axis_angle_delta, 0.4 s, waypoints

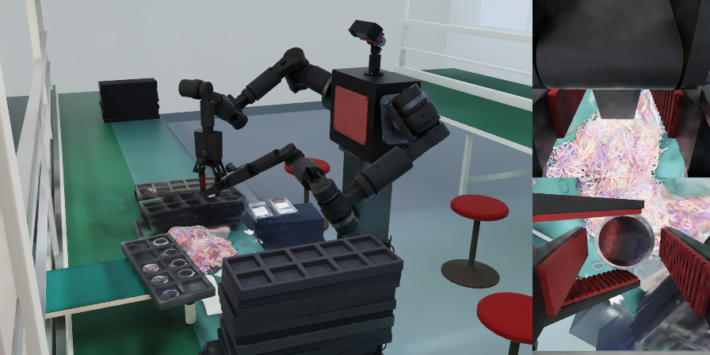R 491 -118 250, 0 0 -100, 64 -77 0, 55. L 488 -114 252, 54 -65 -54, -77 -64 1, 44. Camera 938 1675 970, -32 -88 -34, -94 34 0

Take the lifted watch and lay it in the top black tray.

right position: 0.0 0.0 0.0; gripper: 4.0
left position: 0.0 0.0 0.0; gripper: 3.8
